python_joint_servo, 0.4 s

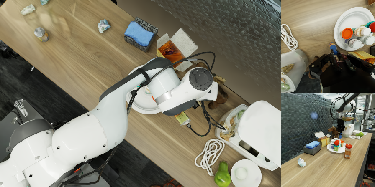R joints -12 35 -4 -83 2 118 -9, 692 -184 106, 0 0 -100, 12 99 0, 15. Camera 451 -186 1212, 11 11 -99, 72 -69 0
arm.servo_j([-0.208, 0.614, -0.067, -1.446, 0.032, 2.064, -0.165])
arm.gripper.move(0.015)

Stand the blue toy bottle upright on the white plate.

arm.servo_j([-0.188, 0.441, -0.050, -1.475, 0.010, 1.916, -0.218])
arm.gripper.move(0.000)
